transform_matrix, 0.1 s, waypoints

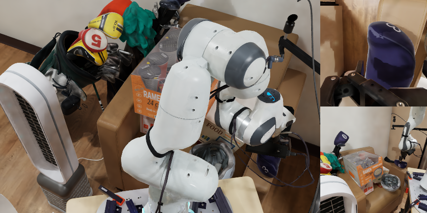R 195 -411 109, -4 -22 -97, 46 86 -21, 88. Camera -453 88 1306, 61 -9 -79, -14 -99 0
matrix: -0.886 0.462 -0.042 0.195 0.459 0.861 -0.220 -0.411 -0.065 -0.214 -0.975 0.109; gripper: 0.088

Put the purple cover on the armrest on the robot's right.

matrix: -0.885 0.450 -0.124 0.223 0.466 0.854 -0.230 -0.390 0.002 -0.261 -0.965 0.157
